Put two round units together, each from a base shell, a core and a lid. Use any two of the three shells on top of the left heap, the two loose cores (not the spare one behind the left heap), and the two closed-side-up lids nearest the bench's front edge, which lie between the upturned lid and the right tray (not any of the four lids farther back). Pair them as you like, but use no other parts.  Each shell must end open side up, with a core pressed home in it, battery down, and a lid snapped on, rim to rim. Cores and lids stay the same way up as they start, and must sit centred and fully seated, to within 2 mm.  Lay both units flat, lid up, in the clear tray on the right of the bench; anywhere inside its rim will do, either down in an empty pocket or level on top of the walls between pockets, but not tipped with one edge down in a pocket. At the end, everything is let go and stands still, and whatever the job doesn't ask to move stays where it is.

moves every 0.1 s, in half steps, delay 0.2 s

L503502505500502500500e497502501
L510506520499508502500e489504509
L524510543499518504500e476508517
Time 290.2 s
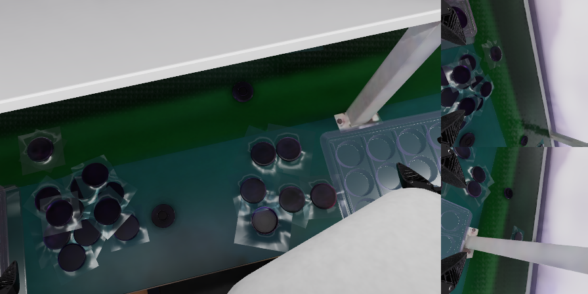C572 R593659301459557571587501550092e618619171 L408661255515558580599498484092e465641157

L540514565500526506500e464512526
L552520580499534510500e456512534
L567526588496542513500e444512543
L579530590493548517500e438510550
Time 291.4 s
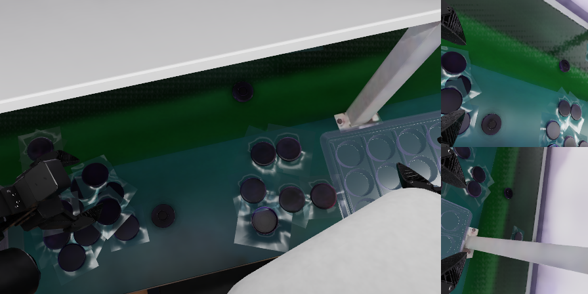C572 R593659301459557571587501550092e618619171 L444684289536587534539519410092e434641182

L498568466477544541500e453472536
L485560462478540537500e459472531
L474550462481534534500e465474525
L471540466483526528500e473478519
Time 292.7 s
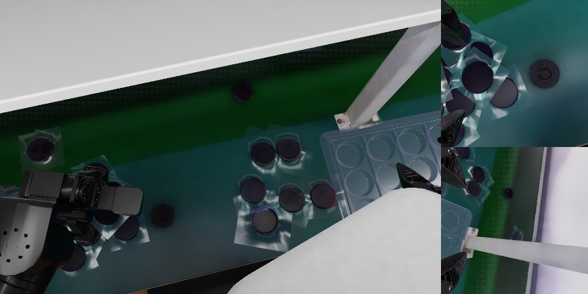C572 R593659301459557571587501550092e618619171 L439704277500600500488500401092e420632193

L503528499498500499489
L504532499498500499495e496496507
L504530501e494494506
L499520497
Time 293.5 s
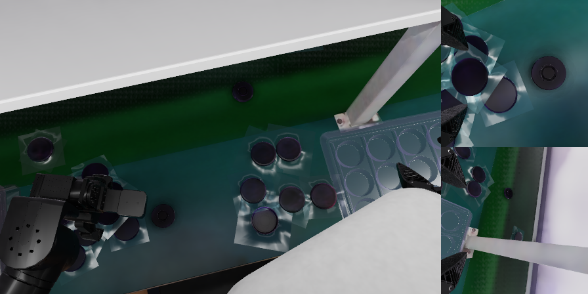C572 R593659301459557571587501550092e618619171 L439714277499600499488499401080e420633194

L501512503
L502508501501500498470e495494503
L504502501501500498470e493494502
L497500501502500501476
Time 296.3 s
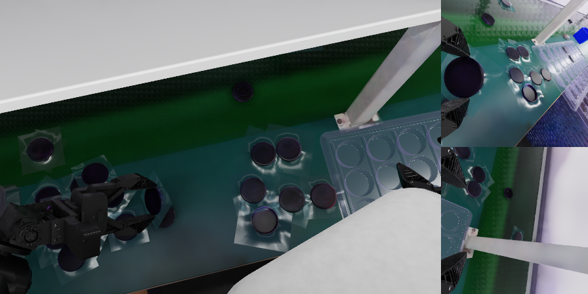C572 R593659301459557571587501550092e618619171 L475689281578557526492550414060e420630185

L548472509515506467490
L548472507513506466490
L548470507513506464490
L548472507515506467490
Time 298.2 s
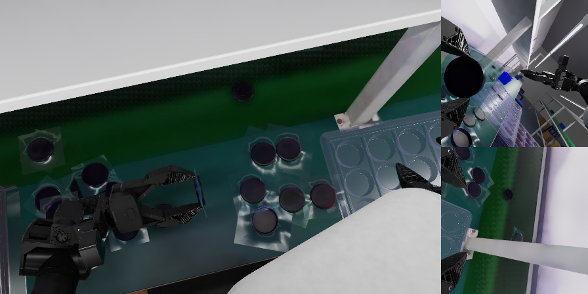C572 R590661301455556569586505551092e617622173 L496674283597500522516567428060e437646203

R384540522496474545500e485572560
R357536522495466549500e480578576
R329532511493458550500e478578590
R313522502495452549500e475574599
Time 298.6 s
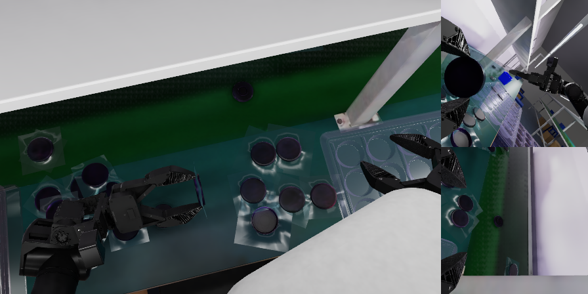C572 R568669304429541557570531565092e614634184 L496674283597500522516567428060e437646203

R308514483494446544500e471566604
R316508465494442538500e470556608
R333502451496442532500e471544606
R359504443497444524500e472532600
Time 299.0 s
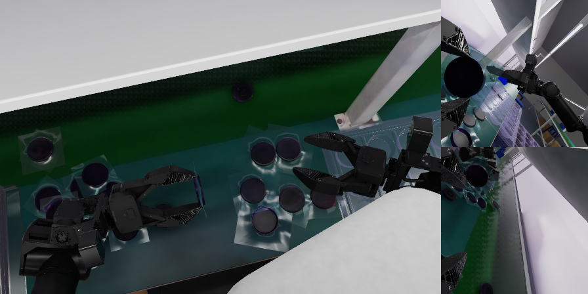C572 R530672300404515523527551582092e609647203 L496674283597500522517567428060e437646203

R387506439497448516500e476522591
R417506444499456510500e480514576
R444508457500466506500e484508558
R470508476499480502500e491504535
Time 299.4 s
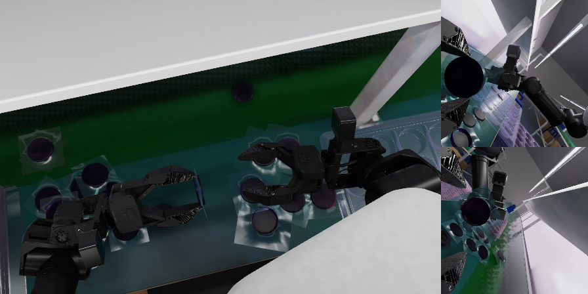C572 R506673287401501486489554583092e605652220 L496674283597500522517567428060e437646203

R490504493500492500500e498502514
hold
hold
hold
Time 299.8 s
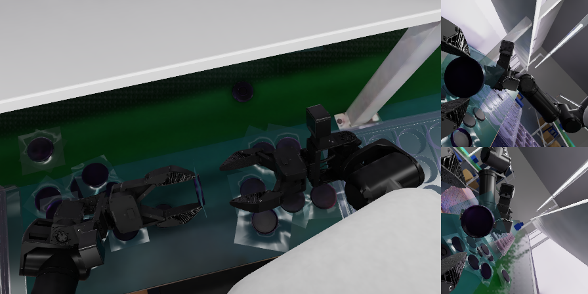C572 R502674284403500477481554582092e603653226 L496674283597500522517567428060e437646203

hold
R490500499500500500487
R478500497500500500487
R470498497499500502489
R470496497499500502495e510498516
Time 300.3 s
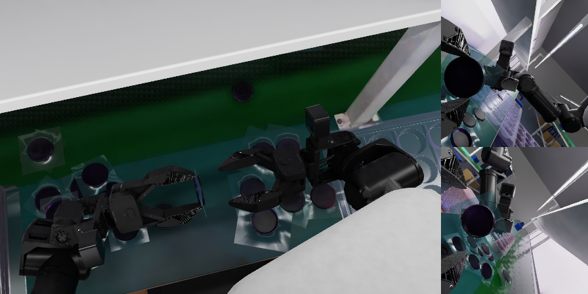C572 R501674284403501477481554582084e603653227 L496674283597500522517567428060e437646203

R475498498e519496519
R481502494
R475500492
R477498495
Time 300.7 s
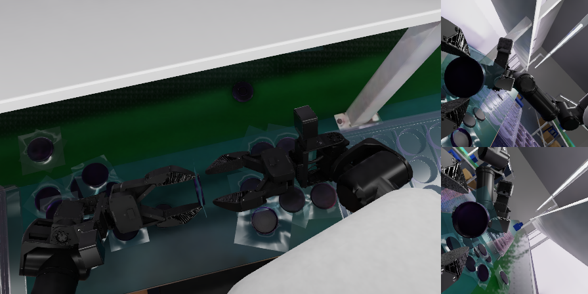C572 R496674284403500477481554582079e603653229 L496674283597500522517567428060e437646203

R480498496e508498513
R490500499500500500470e515496513
R499502497501500498470
R498500499500500500476
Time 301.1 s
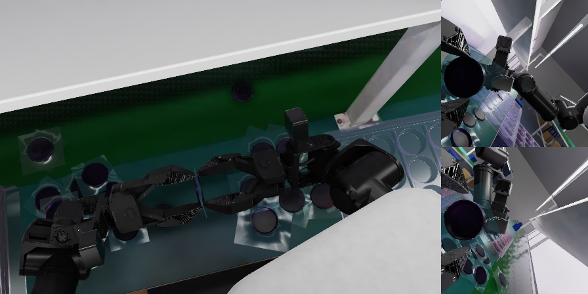C572 R492674283403500477481554582074e603653230 L496674283597500522517567428060e437646203

R500500500500500500489
R500500500500500500489
R498500499500500500489
L500500500500500500520
L498500499500500500520
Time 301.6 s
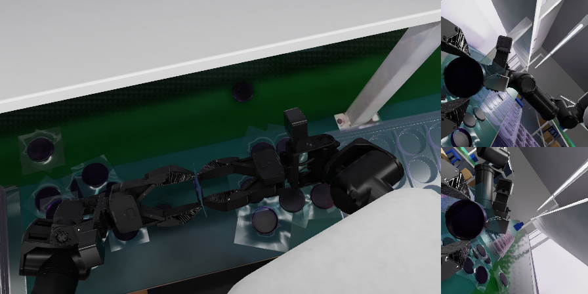C572 R492674283403500477481554582060e604653231 L496674283597500523517567428060e437646203

L498500499500500500516e510506495
Re515496511 L498500499500500500507e510506495
R504500501e519494512 L494498500
R510502501 L488500498
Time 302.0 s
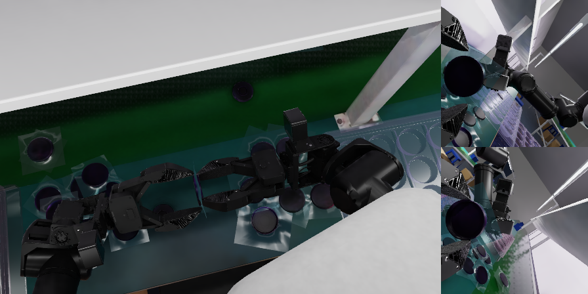C572 R491673283403500478481554582060e604653231 L496674283597500522517567428079e438646202

R512504502504496495490 L481502494498500506500
R516508501509494492490 L477504493499502510500
R515514500517488486490 L473504493497500522500
R512522495522484482490 L475506494494500532500
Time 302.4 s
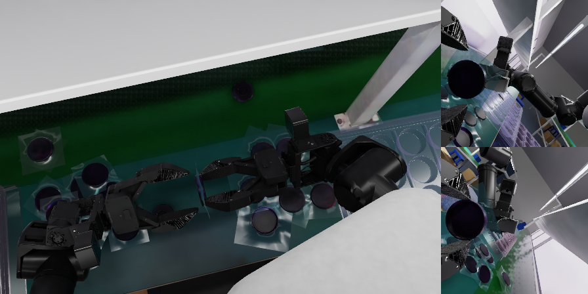C572 R494675283403504475481552583060e607652234 L493673282597503523515567427079e435645200

R508520496526482479490 L471496493495502534500
R508524494524480478490 L473498492493502536500
R508522496526480479490 L473498492492502537500
R508524496526480479490 L474498490495502536500
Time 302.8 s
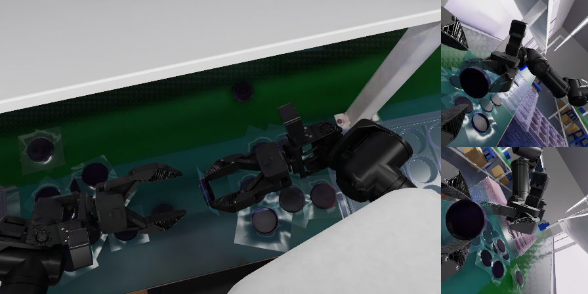C572 R496681282409524466477541588060e611649242 L489675282594527522499565424079e427639193

R506522494524480478490 L476496490495502536500
R506522494524480478490 L476498490492502537500
R509522492526480479490 L474498490492504537500
R509524492526480479490 L474498490493504536500e480474491
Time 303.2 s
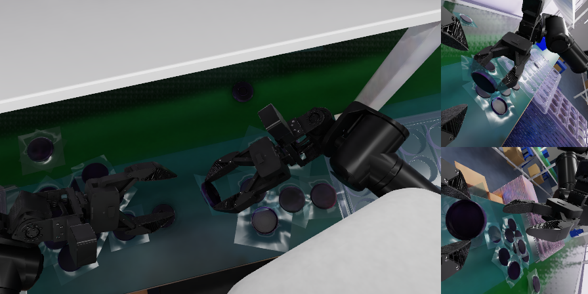C572 R498686281420545460471529591060e612646251 L484675280583552519482558420079e419630188

R509524492524480478490 L473498492493502536500e483476495
R509524492524480478490 L475496492495502536500
R509524492524480478490 L474496490492504537460
R509524492524480478490 L474496490492504537460
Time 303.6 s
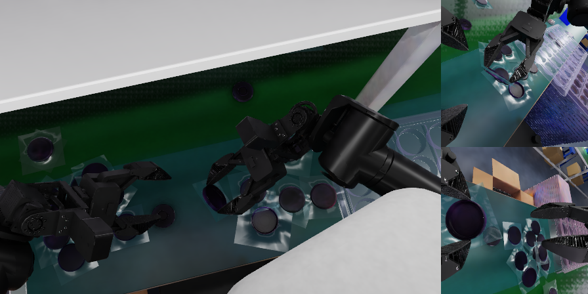C572 R500692281435565460462518591060e611643259 L479676279567573516468547418079e414624188

R509524492526478479490 L475496492493502536467
R509526490524478476490 L478496491493502536485
R507526490524480476490 L478496491493502536500
R506524489524478478490 L480496491491504535500
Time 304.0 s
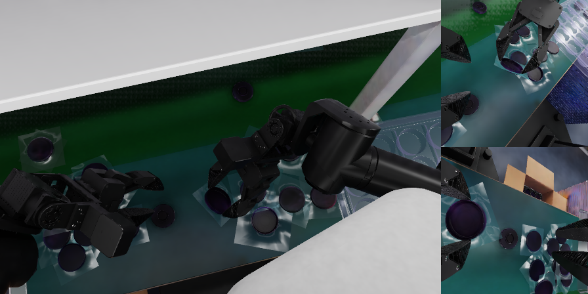C572 R503698280453582466452509587060e608640267 L473677278545589511456532416041e411621191

R508526488524478478490 L486496491492502527500
R509528490524480478490 L493494496496502518500
R508528488524478478490 L497496495497502510500e491488516
R509528490524478478490 L499498496e488482511
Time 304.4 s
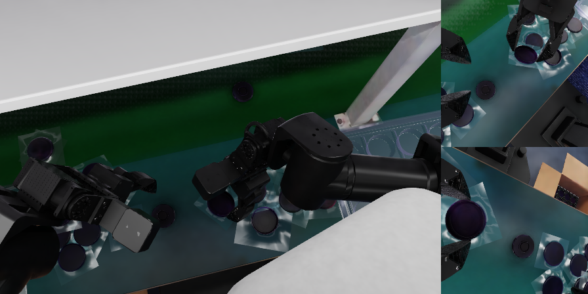C572 R505703279472593477442503581060e601637274 L469676277526596507450520416040e410621196

R511528493522480476490 L497498497
R513530493522480476490 L497498495
R511530493521480479490 L497498495
R514532494519482481490 L497498495e491486503
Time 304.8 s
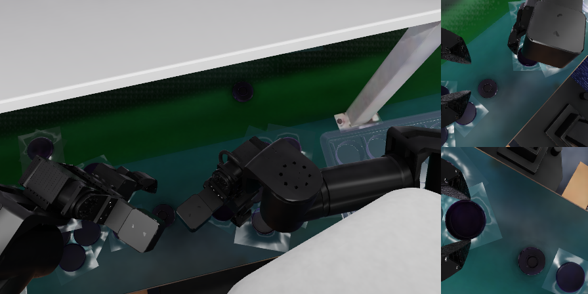C572 R506708279490599491431499573060e592634279 L469676277525597506449519416040e409618198

R511532497512490487490 Le490482505
R507534498506494494490
R506534500
R506532495
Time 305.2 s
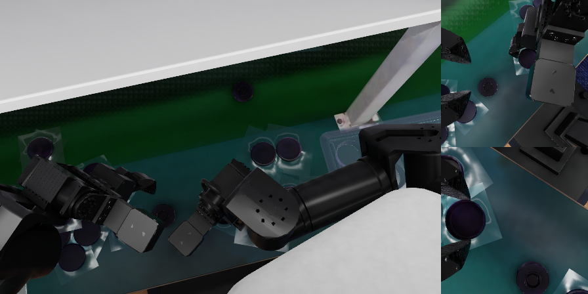C572 R507714278498600501426498567060e585633280 L469676277525597506449518416040e408617198

R506520494
R506514494
R504514495 Le492484506
R504512495499500497519 Le490482505
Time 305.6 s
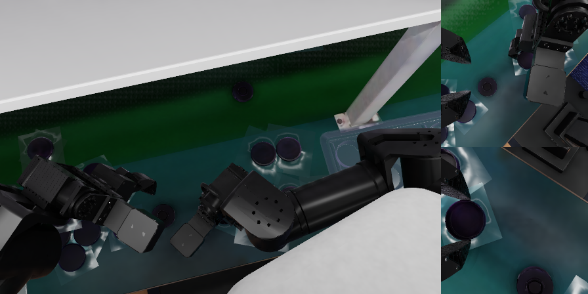C572 R507717278499600501425498567060e585634279 L469676276525597506449518416040e408617198

R504506495499500497519
R505504497498500499516
R504504499498500499507 L502500501
R504494499 L502494501
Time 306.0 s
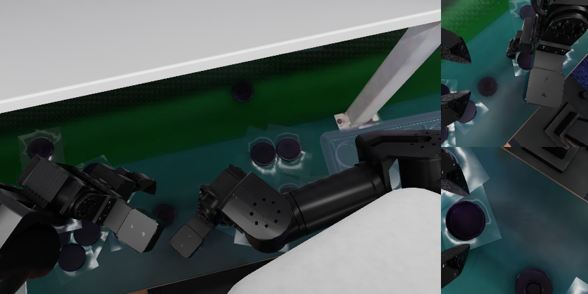C572 R507718278499600501425499567077e584634279 L469676276525597506449518416040e407615199

R504482499 L500488500
R502456501 L497474501
R502438501 L497462503
R499458504 L498474506e489480507
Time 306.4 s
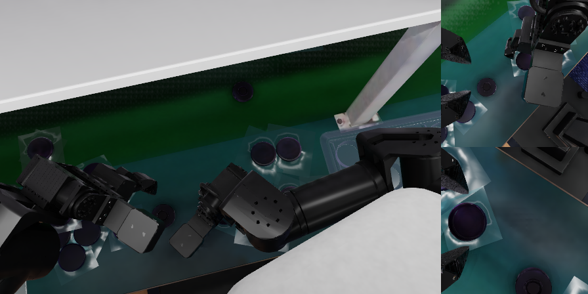C572 R508714277500600499426500567079e585633280 L469674276525597505449517416040e407614199

R501488504 L497492503e492484504
R506502502
R504502501
hold
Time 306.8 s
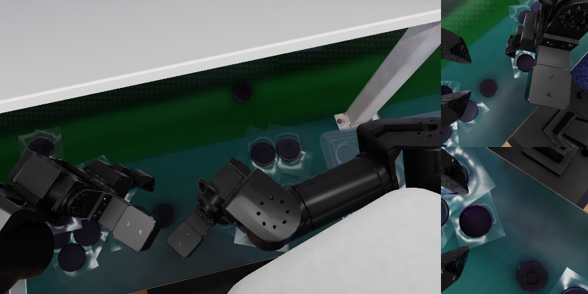C572 R507709278499600500425499567079e585631283 L469671277525597506449518416040e406612200

hold
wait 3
R508502501499504502500e512504495
R532504500494516505500e541518482
R565510500487532507500e582532461
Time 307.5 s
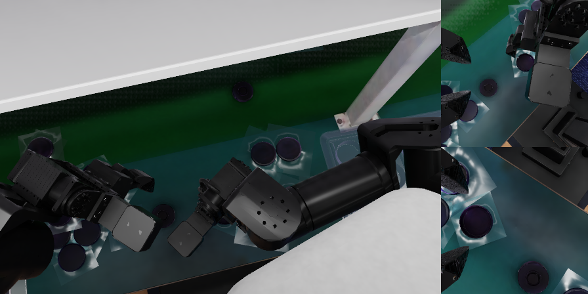C572 R508709278499600500426499567079e588632281 L469671276525597506449518416040e406612200

R603514505486544506500e615536440
R638514514490552505500e635526423
R666510519496552501500e643508413
R678502521502548494500e635488412
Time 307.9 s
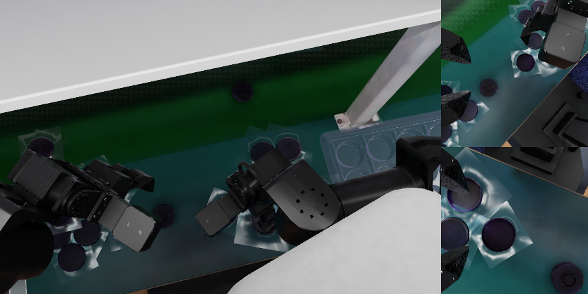C572 R528711281494600495448501585079e607635272 L469671276525597506449518416040e406612200

R669492518506540489500e612474424
R637486512506528489500e585470443
R585488504504516493500e551476464
R534496498501508498500e522490484
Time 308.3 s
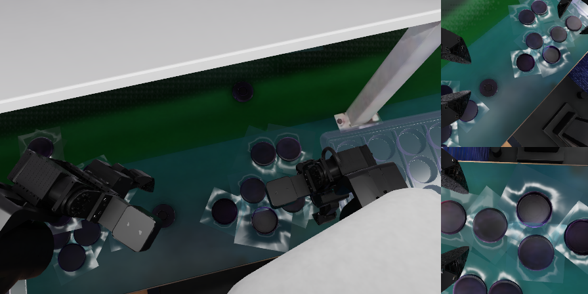C572 R561710286499600500474500596079e629633258 L469671276525597506449518416040e406612200

R506500495
hold
hold
hold
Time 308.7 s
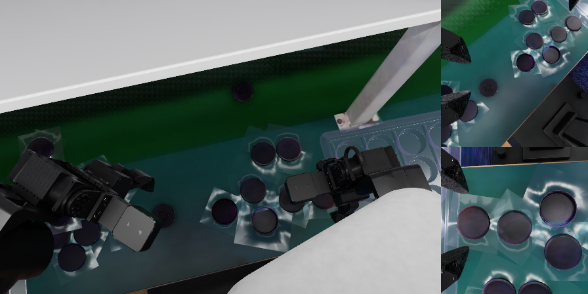C572 R565709286500600500477500597079e634631255 L469671276525597506449518416040e406612200

L499510502e503506503
L498540508500502506500e510520507
L497580510498508512500e520540517
L506612502495514515500e528552524
L511632493494518519500e536558526
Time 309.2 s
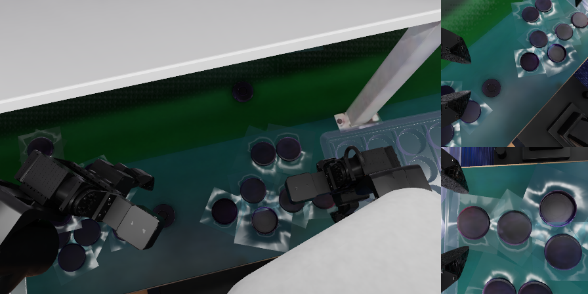C572 R565709286500600500477500597079e634631255 L468678279520598506446516417040e408616202

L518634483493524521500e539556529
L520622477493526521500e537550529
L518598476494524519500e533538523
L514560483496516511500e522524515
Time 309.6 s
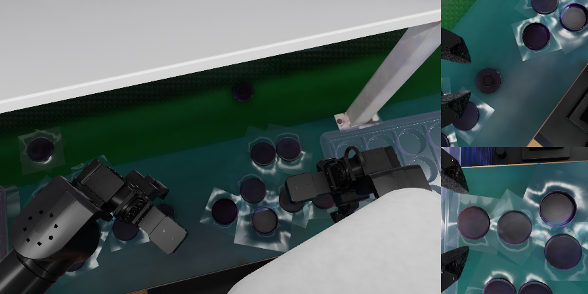C572 R565709286500600500477500597079e634631255 L469704277505600502432504426040e414626207

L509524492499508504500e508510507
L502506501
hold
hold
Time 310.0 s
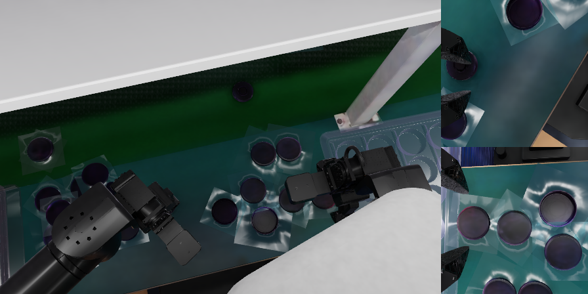C572 R565709286500600500477500597079e634631255 L471712275500600500427500432040e417629209

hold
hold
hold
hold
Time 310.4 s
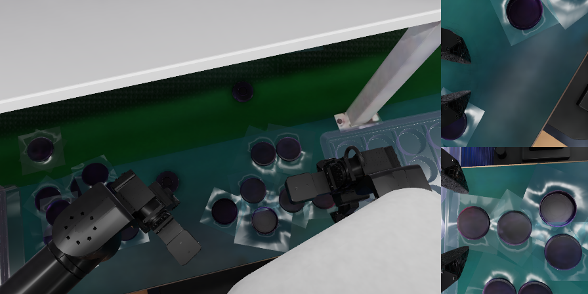C572 R565709286500600500477500597079e634631255 L471712275500600500427500432040e417629209

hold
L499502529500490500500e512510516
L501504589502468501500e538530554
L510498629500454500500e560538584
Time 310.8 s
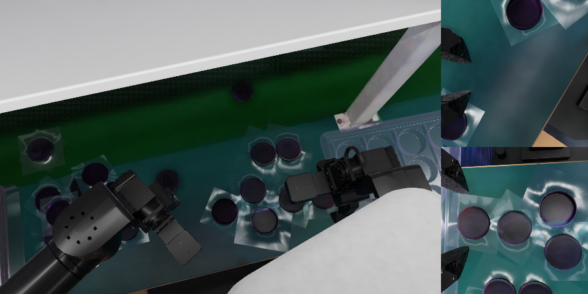C572 R565709286500600500477500597079e634631255 L471712277500600500428500430040e420631212

L516492608500464500500e554526576
L511494552500484500500e526510538
L501500509
L497502497
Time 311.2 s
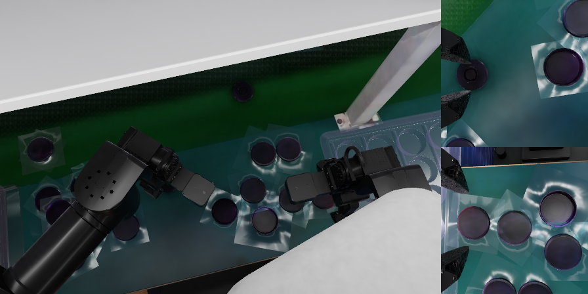C572 R565709286500600500477500597079e634631255 L473712296500600501447500415040e427635222

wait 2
L499504497
L499506497
L500506500
L502508501
L502508501
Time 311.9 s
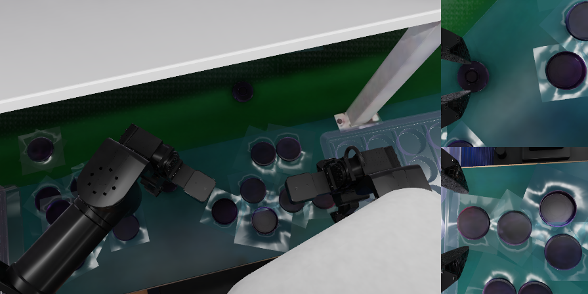C572 R565709286500600500477500597079e634631255 L472713296499600500447499415040e428635223

L503506499e492492506
L503506499e492490506
L497506501
L498508499
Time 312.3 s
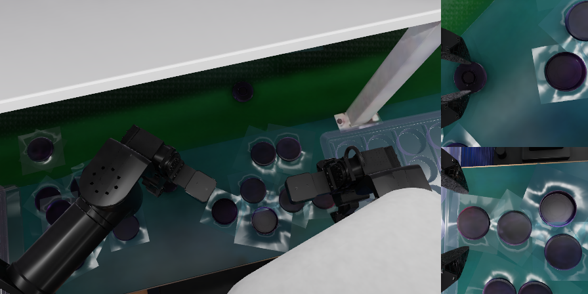C572 R565709286500600500477500597079e634631255 L473714296499600500447499415040e427635224

L498508499
L500508500
L501508498
L503508499
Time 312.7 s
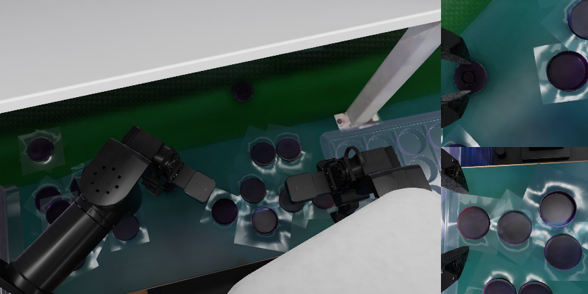C572 R565709286500600500477500597079e634631255 L472715296499600500447499415040e427635224

L503508499
L500500500
hold
L500498500
hold
R501510503 L500500500
R503522505 L500502500
R504528508
R502528507
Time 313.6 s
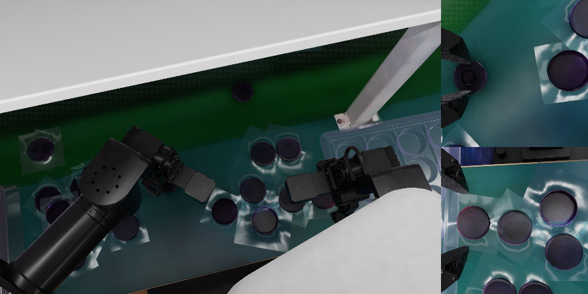C572 R566711287500600500477500597079e634631254 L472715296499600500447499415040e427635224

R501528504
R500528500
R498522499
R498518499
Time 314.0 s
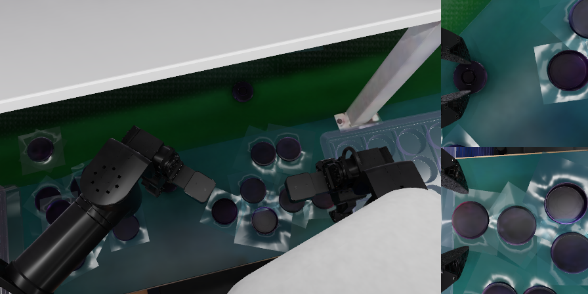C572 R567717288500600500477500597079e633632253 L472715296499600500447499415040e427634224

R496510501500500500470 L500500500500500500473e494492506
R498506499500500500470 L500500500500500500473e494492506
R498502499500500500476 L501502498500500500479
R498500499500500500487 L501504496500500500490
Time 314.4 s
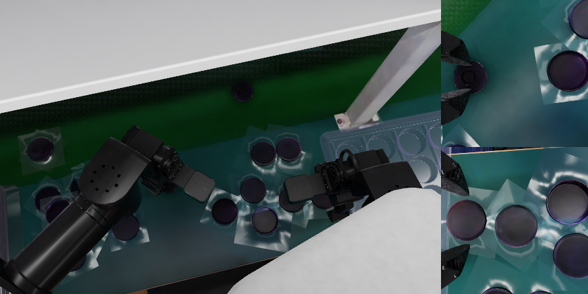C572 R567719287500600500477500597062e633633252 L472715296499600500447500415024e427634225

R498500499500500500487 L499502496500500500490
R497500501500500500487 L499502496500500500490
R497484501 L499494496
R497468501 L499484496
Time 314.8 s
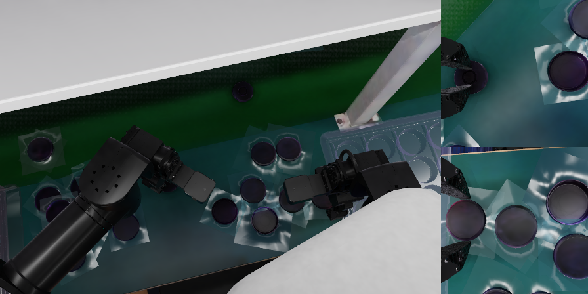C572 R567719287500600500478500597062e633633252 L472715296499600500447500415024e426634225

R499464504 L501470498
R501468503 L499458502
R499470502 L498454506
R499470502 L498454506
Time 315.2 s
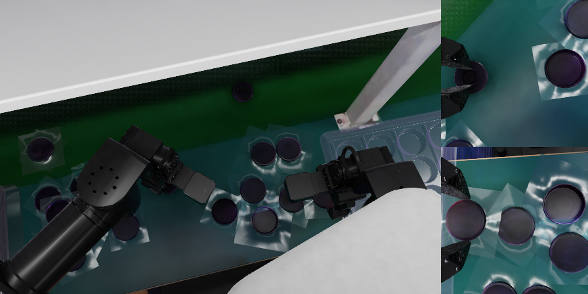C572 R566713287500600500478500597062e633632254 L473710295499600500447499415024e425633225

R501482503 L499472504e486480510
R501494503 L499488504e489484509
L496498499
hold
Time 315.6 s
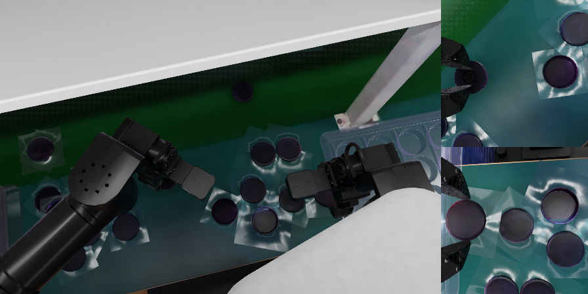C572 R566709287500600500478500597062e634631255 L472705296499600500447500415024e423630225

hold
hold
hold
hold
L545504491498518499490e514506515
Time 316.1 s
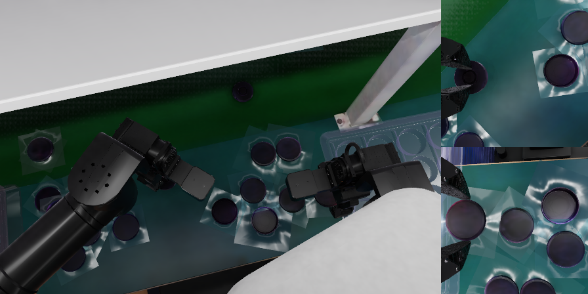C572 R566709287500600500478500597062e634631255 L472705296499600500447500415024e425631227

L634516467499558497490e543518543
L696520438499590497490e567524561
L663516436500578500490e559518552
L571506468501536503490e530508526
L513502493499508502490
